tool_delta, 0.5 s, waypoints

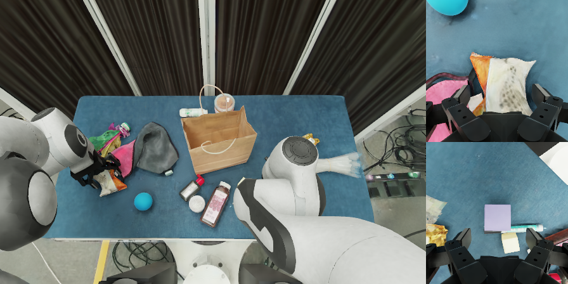R 163 766 168, 0 100 0, -78 -1 -63, 76. L -408 863 219, 22 92 -33, -84 1 -54, 85. Camera 885, -2 92 39, 100 2 0

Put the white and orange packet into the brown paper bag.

R500500500500500500499 L500501499500500499450
